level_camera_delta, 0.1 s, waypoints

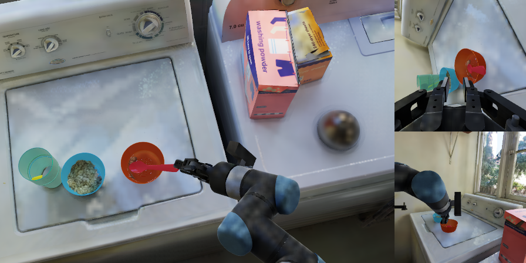R -32 1105 325, -76 54 37, 52 84 -14, 23. Camera 1274, 0 94 35, 100 0 0

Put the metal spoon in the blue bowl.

R450480490490502482499
